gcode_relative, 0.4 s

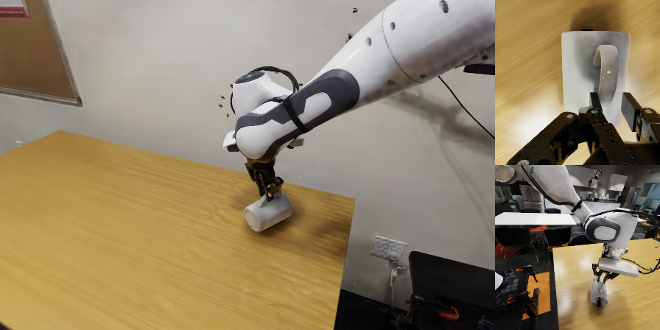R 612 -228 122, -10 -14 -99, -83 56 0, 29. Camera 442 378 610, 30 -80 -53, -94 -34 -1

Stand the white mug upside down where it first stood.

G91 G1 X4.4 Y6.8 Z-3.6 A-11.7 B8.3 C-0.8 S28.8
